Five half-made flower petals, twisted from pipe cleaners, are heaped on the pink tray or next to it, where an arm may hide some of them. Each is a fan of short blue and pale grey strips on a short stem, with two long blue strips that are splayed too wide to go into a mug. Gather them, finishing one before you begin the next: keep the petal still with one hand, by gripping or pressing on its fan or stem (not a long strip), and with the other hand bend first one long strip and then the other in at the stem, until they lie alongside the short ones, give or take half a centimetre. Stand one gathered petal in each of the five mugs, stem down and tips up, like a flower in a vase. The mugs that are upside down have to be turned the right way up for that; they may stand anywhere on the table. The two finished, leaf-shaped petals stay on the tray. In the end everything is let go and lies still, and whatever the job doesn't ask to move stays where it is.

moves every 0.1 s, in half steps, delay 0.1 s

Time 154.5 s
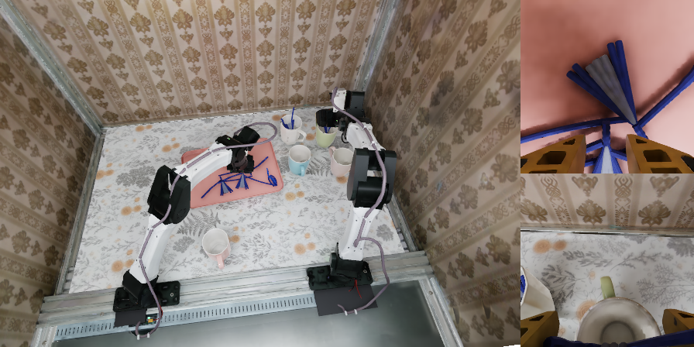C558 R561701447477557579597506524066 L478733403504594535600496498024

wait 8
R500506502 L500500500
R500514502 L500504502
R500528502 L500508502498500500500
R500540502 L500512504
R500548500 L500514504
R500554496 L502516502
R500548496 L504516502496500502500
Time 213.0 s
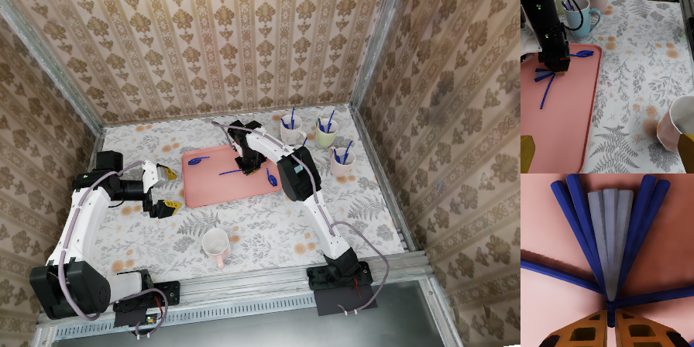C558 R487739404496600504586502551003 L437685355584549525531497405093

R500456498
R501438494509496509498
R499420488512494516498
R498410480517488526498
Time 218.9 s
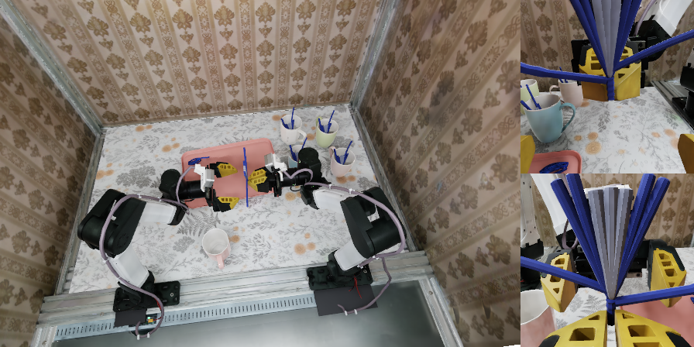C558 R488687363401502489489500599003 L481693365599493508508501400093

L557498509
L570492518
L574484525504496502500
L559478525506494503500
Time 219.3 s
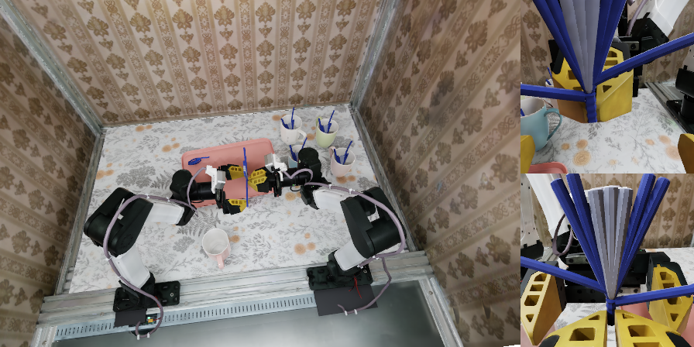C558 R488687363401503489489500599003 L490694363600494505505499400093

L545474525508492503500
L524470523508492503500
L512462520510494503500
L504452515514496502500
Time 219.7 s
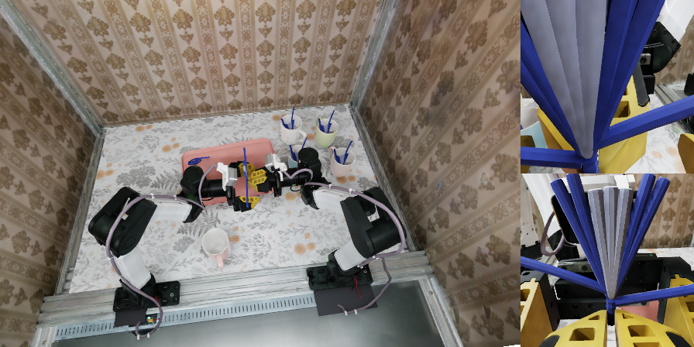C558 R488687363401503489489500599003 L497692365600495506506500400093

L501438508520498500500
L499428506530498500500
L498424504538496500500
L496432504546496501500
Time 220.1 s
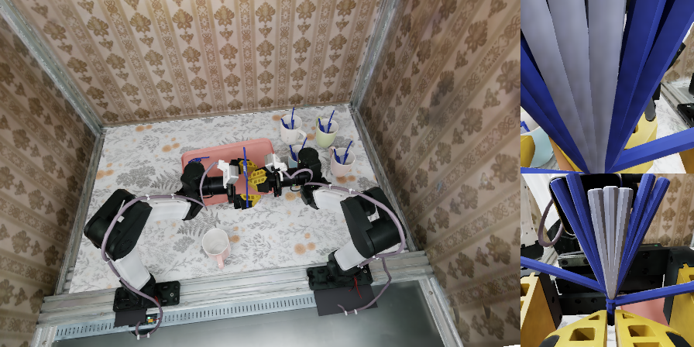C558 R488687363401502489489500599003 L497689366600497507507504400093

L496438504554496504500
L493440505560494507500
L493440507566494508500
L489436509561492511500
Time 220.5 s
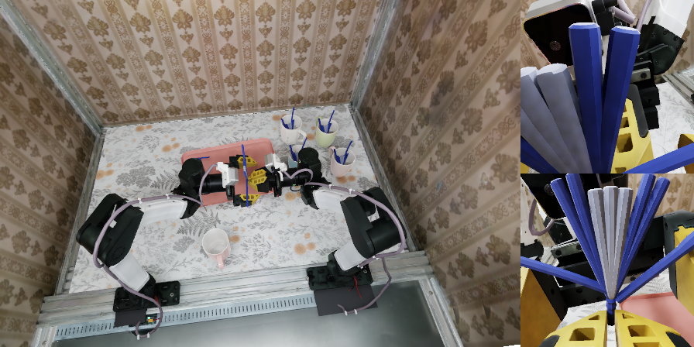C558 R488687363401502489489500599003 L496685365600499508508524403093

L489436509555492514500
L489438507534490516500
L489440505518490518500
L488448503493490521500
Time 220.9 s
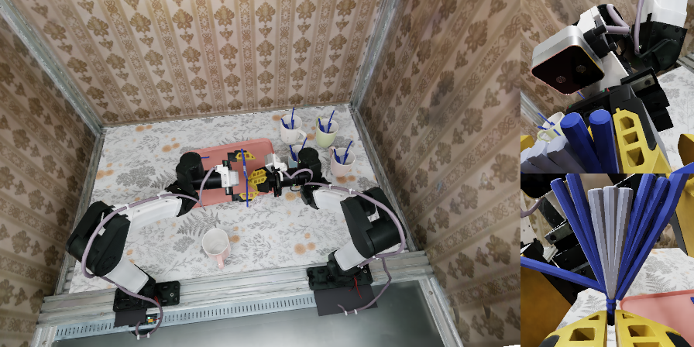C558 R488687363401502489489500599003 L495679366599505511508544410093

L486454500477490522500
L484456496465492524500
L483458492457492525500
L479454491453494527500
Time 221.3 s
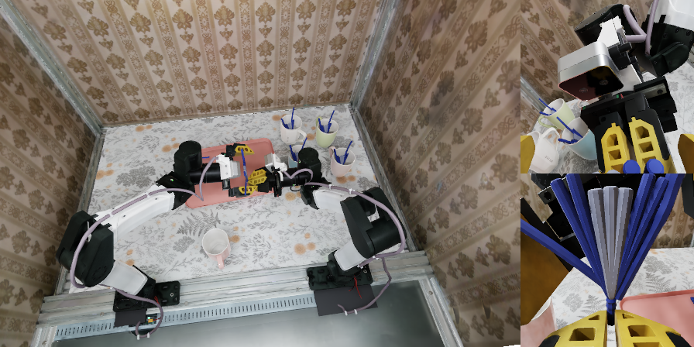C558 R488687363401502489489500599003 L494674368597516515509535407093

L473452487450494528500
L470454484453496527492
L468464484453496527492
L469486486459496523485
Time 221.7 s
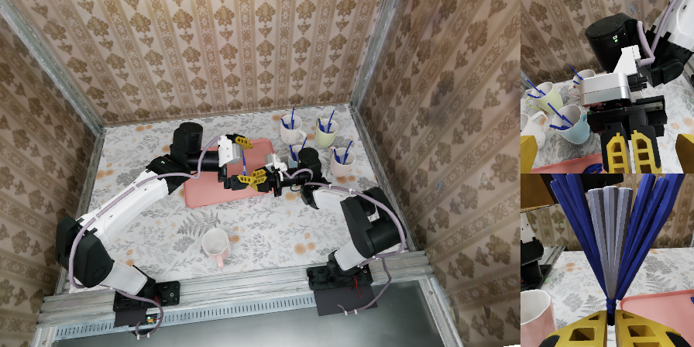C558 R488687363401502489489500599003 L493665367594530513508519402088

L473502491463496520489
L479512491472498515494
L483502494483498508500
L486492496492500503500
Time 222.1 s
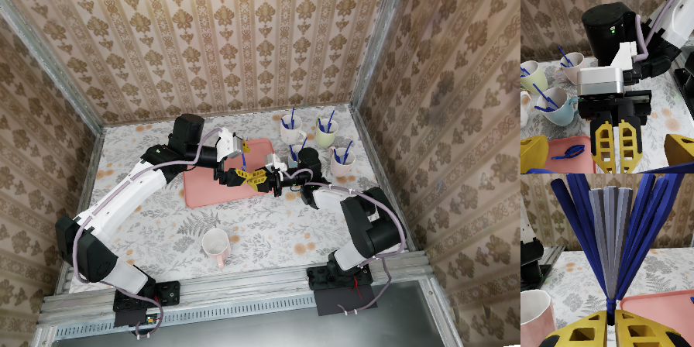C558 R488687363401502489489500599003 L491666366591541509508505400075

L488484501
L490480503
L490478503
L494478501
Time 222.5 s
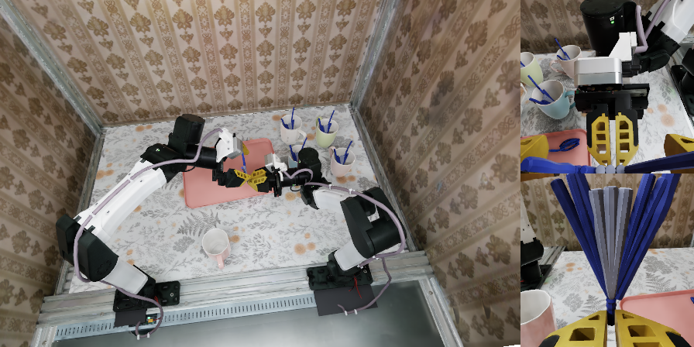C558 R488687363401502489489500599003 L490667366590543509509502400075

L496486496
L501492494
L501494494
L500494496
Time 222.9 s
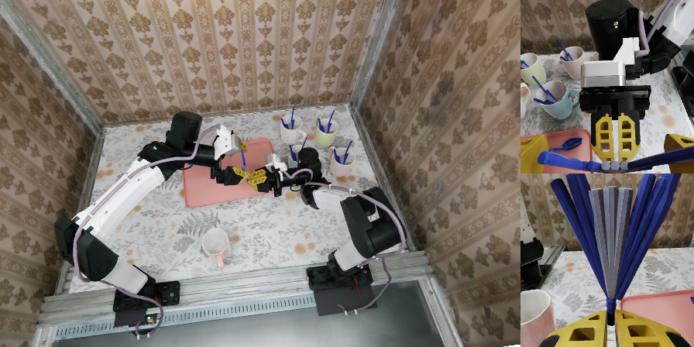C558 R488687363401502489489500599003 L489665366590542509509502400075

L500496496
hold
hold
hold
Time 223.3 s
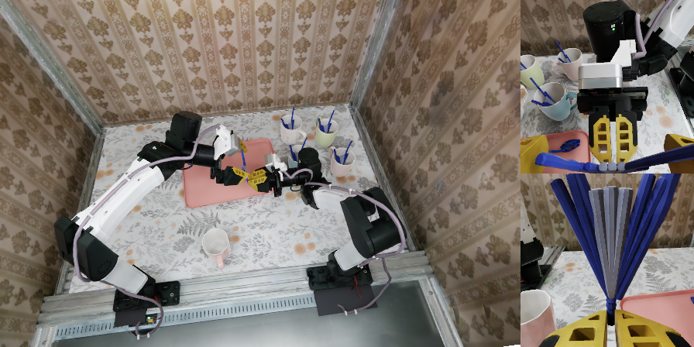C558 R488687363401502489489500599003 L489665366591542508508501400075

hold
R500500500500500500506 L500500500500500500495
L500498500500500500495
L500500500500500500493
L500500502500498500493
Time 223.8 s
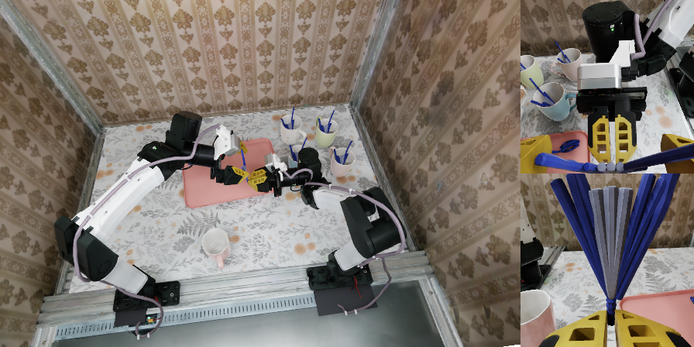C558 R488687363401503489489500599003 L489665366591542508508501400069

L500498502502498500493
L500498502502498500493
L500500502502498500493
L500500502502498500495
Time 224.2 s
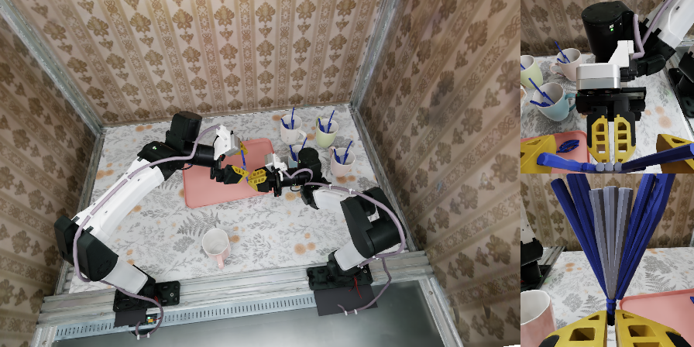C558 R488687363401503490490501599003 L489665366591542508508501400064

L500498502502498500495
L500500502502498500506
hold
R498500500500500500514
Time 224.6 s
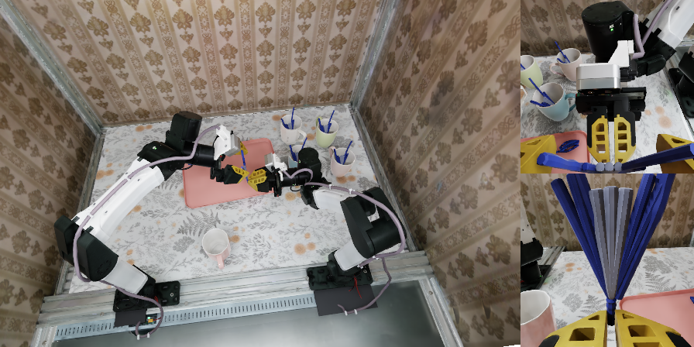C558 R488687363401503490490501599003 L489665366591542508508501400064

R500500500500500500513
R500500500500500500508
hold
hold
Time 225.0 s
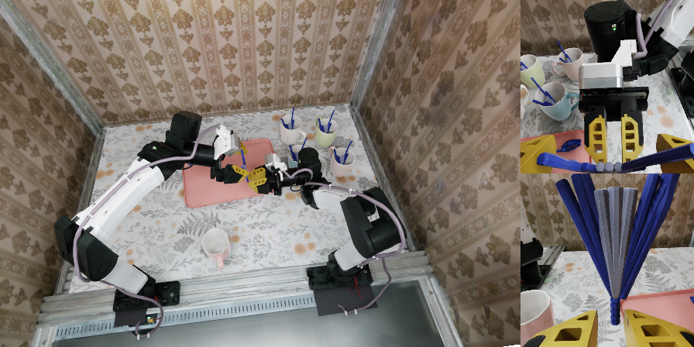C558 R488687363401503490490501599015 L489665366590542509509502400064

hold
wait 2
R502500500 L495498495
R506500501 L489496495
R510500501 L474500481498500502500
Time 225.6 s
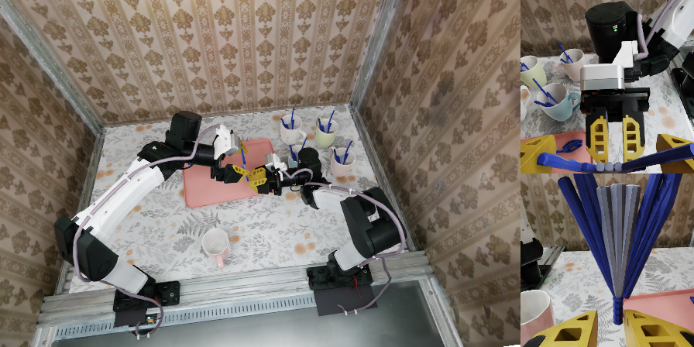C558 R488687363401503490490501599015 L489664366591541509509502400064

R512500501 L459506469496496504500
R514498498 L447520450495492507500
R519496496502500500500 L445530435493490511500
R517496496 L453534440493490511500
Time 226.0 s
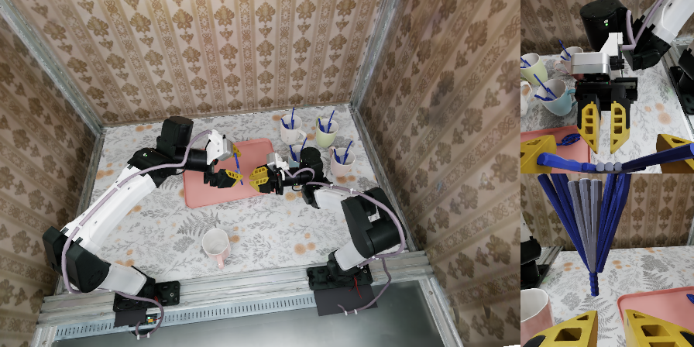C558 R489687364400503491491501600015 L484664361590541512512503401064

R517498496502502498500 L457542441490488513500
R517498496 L461552437490488515500
R519500496500502498500 L462562431488486517500
R514502498 L472548444488488515500
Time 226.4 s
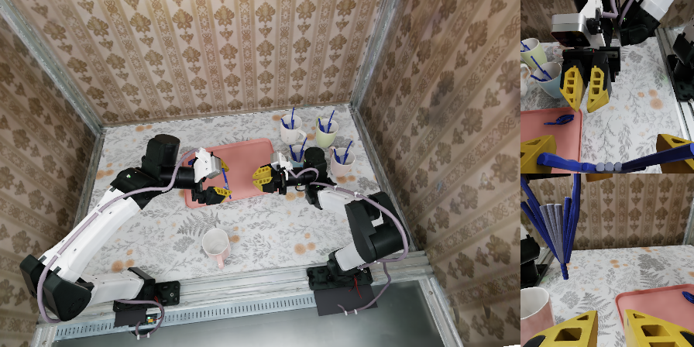C558 R492686364400503493493501600015 L476668351588545517517505402064

R516502498500504500500 L472546446488488515500
R519500496500504500500 L468552444488484515500
R522496499502506500500 L462564431486484516500
R516494500 L470550448486486515500
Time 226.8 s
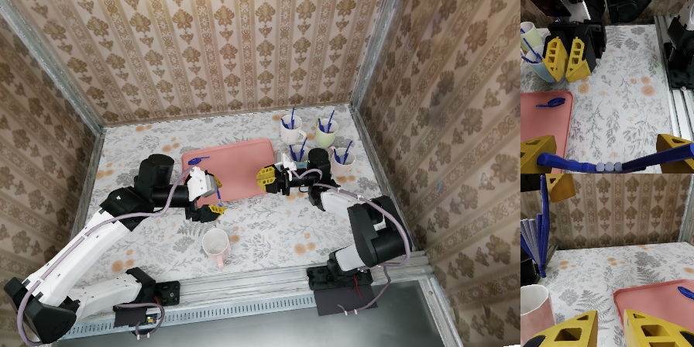C558 R495687364400503496496501600015 L472673341585549521522505402064

R516496500502506500500 L471554458488486515500
R520500498500508500500 L472570461486486515500
R518500498500508500500 L474576461486488515500
R518496502500510500500 L479574473490488513500
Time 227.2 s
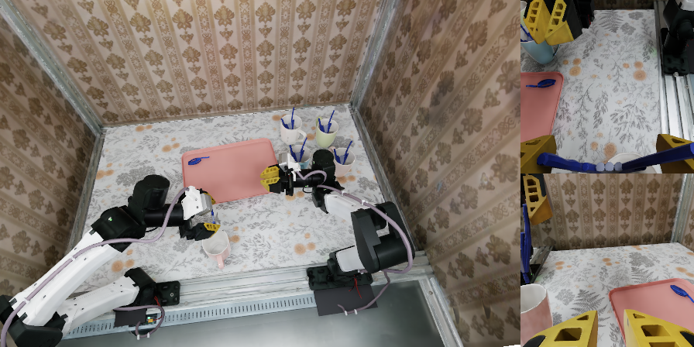C558 R498686364400503500500500600015 L467680332582553524526504404064

R516496504498510500500 L487568488493490509500
R517498506498512500500 L493572495493492507500
R511500505496508500500 L498544502498494504500
R507502507496508500500 L503526506
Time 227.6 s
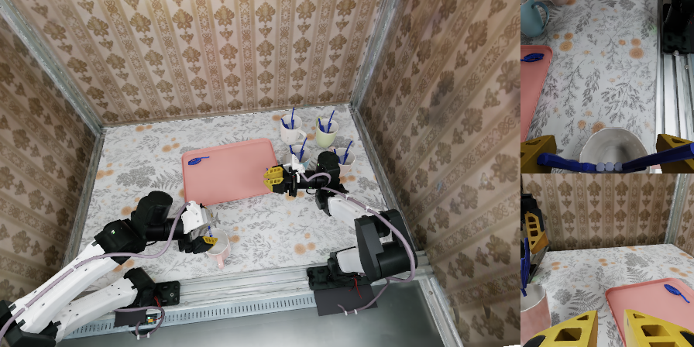C558 R500685364400502503503498600015 L464692328578558524529501404064

R507502507494508499500 L505518507
R507502507496508500500 L505524507
R507502507496508500500 L505524505
R505502509496508500500 L505518505
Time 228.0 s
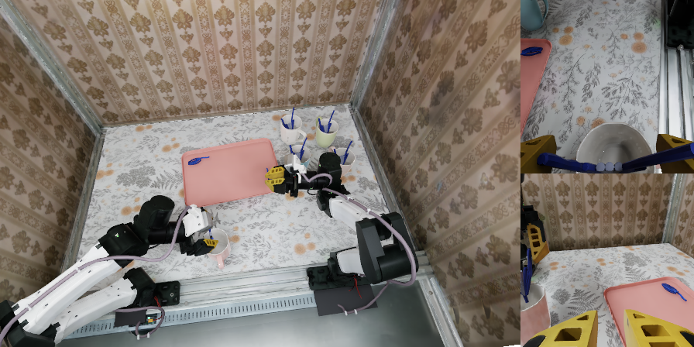C558 R501684364400502504504498600015 L464696328577558525530501405064

R505502509496508500500 L505512505
R507500509496508500540 L505514505
R509500509496508500540 L505514505
R509500507496508500540 L504518502
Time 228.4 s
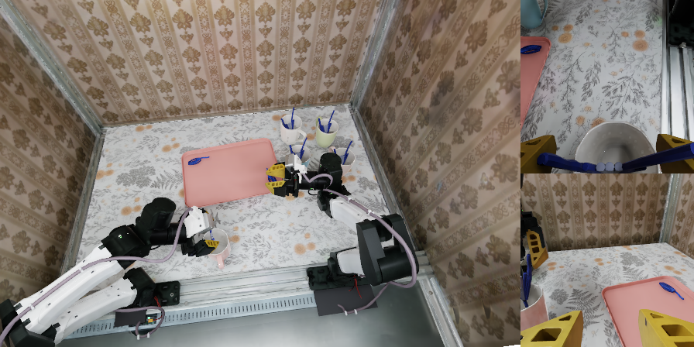C558 R502684364400502506506498600044 L464698328578558526530502405064

R505502505496506500539 L504512502
R504502504496506500528 L504506502
R502502504496504500510 L504502502
R502502504 L504502502
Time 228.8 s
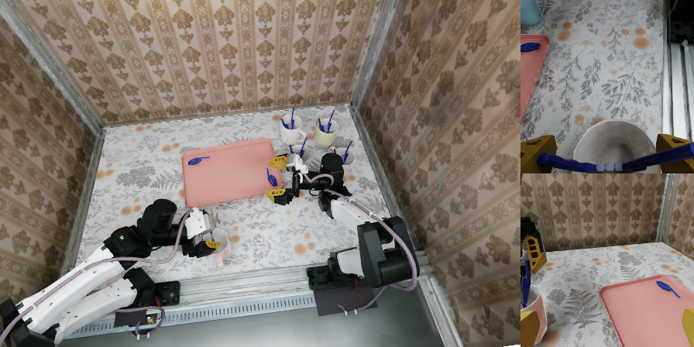C558 R502684365400503508508499600092 L464700329578557526530502405064

R502502504 L504504502
L502504502
L502504500
hold
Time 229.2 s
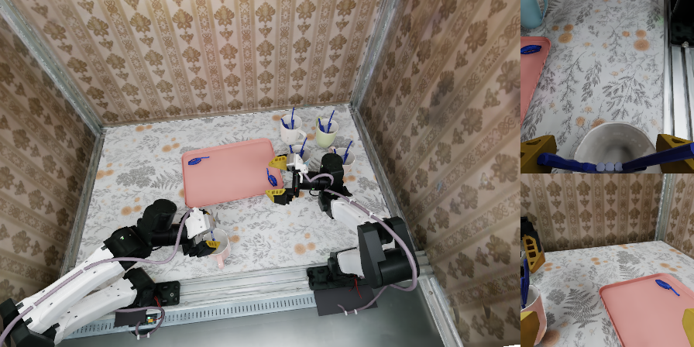C558 R502684365400503509509500600092 L465700329578557526531502405064

hold
hold
hold
L500510502
L500518502
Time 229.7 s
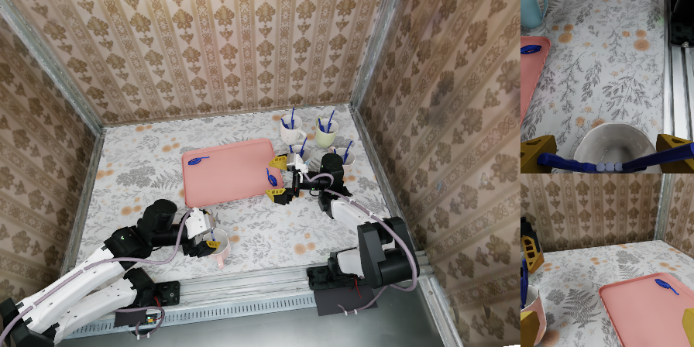C558 R503685365401503510510500600092 L465700329578557526531502405064

L500530502
L500532502
L502526504
L504518504
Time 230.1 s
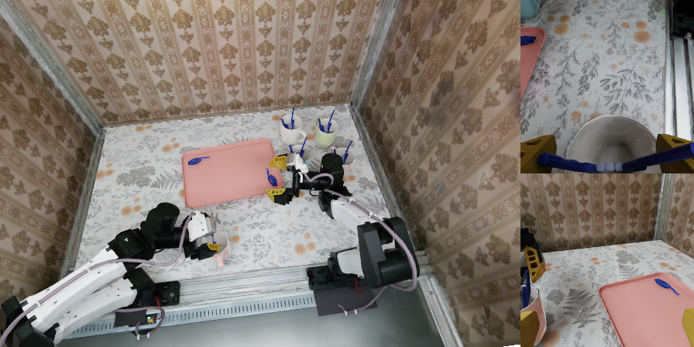C558 R503685365401503510510500600092 L464706328577558526531501405064

L503512506
L504510504
L502512504
L502506504
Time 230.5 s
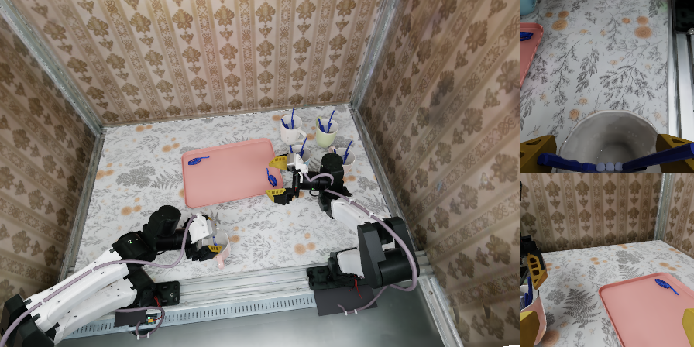C558 R503685365401503510510500600092 L465709328578557526531502405064

L502508502
L502510502
L502510502
L502506502
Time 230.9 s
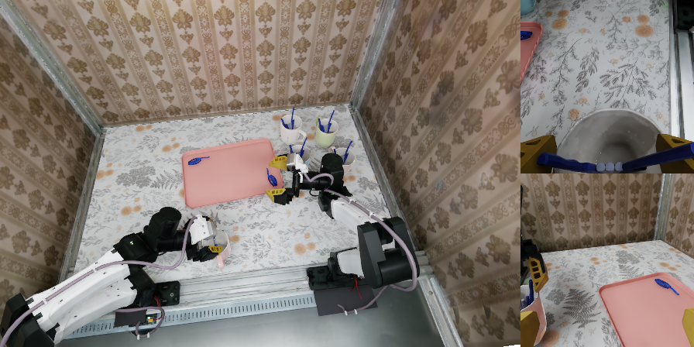C558 R503685365401503510510500600092 L465711328578557526531502405064

hold
hold
hold
hold
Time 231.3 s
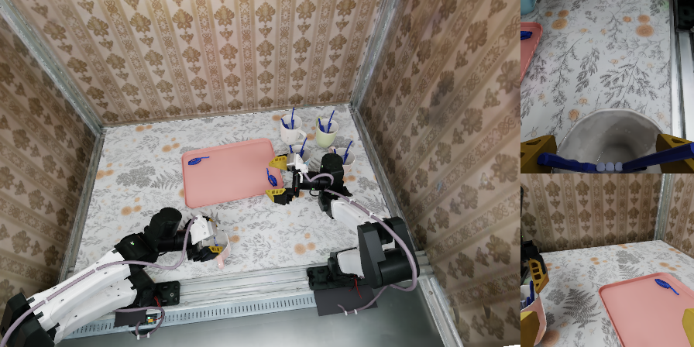C558 R503685365401503510510500600092 L465711329578557527531502405064

hold
hold
hold
hold
L500498500498502500514
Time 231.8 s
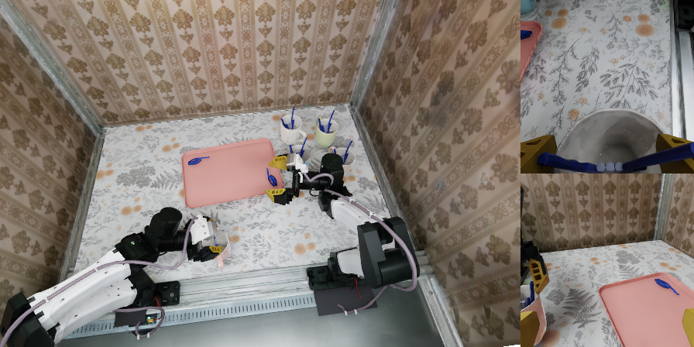C558 R503685365401503510510500600092 L465711329578557526531502405064

L500498500498502500509
hold
L500498498
L500498498
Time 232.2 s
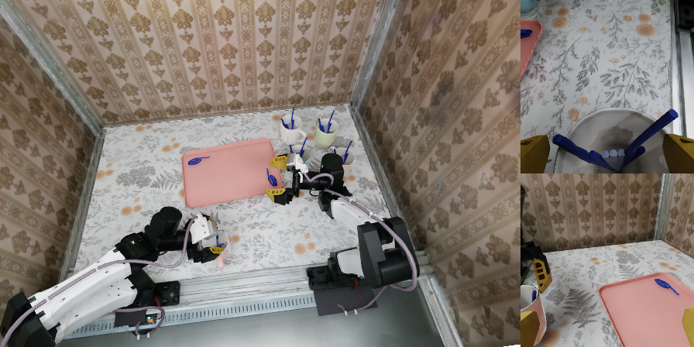C558 R503685365401503510510500600092 L465711329578557526531501405073

hold
hold
L500496498500500500521
L500494500500500500521
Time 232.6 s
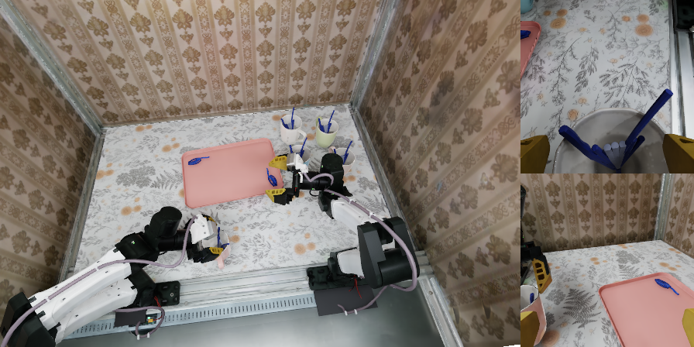C558 R503685365401503510510500600092 L465711329578557525530501405078

L498492498500500502511
L494490497
L489484495
L485480494
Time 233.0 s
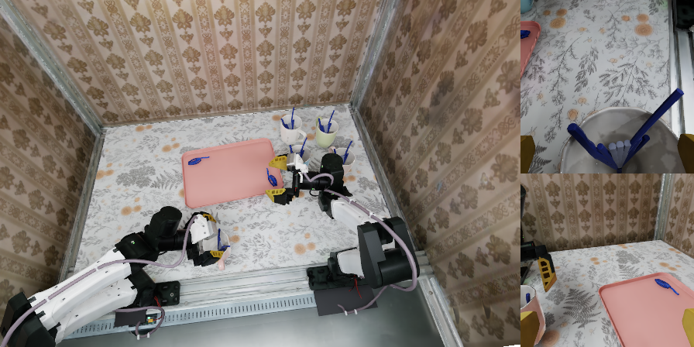C558 R503685365401503510510500600092 L465711329578557525530501405093

L477470491
L471460487
L463442488
L457434485
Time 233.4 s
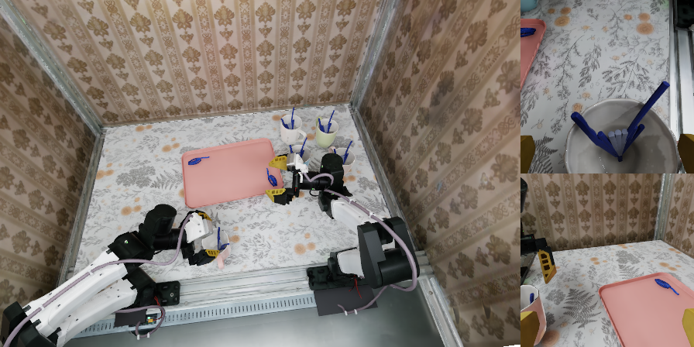C558 R503685365401503510510500600092 L461707329577558526531501405093

L449426488
L445422488496506504500
L449428488496508504500
L456440483492512503500
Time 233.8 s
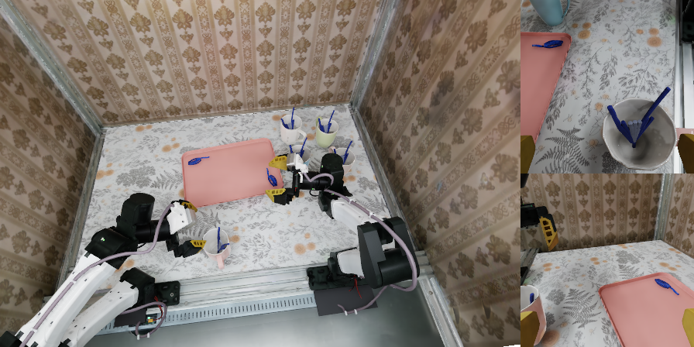C558 R503685365401503510510500600092 L453693332577555532536505407093

L470466478487514505500
L479480475488514503500
L493492471490514501500
L499496472492510499500
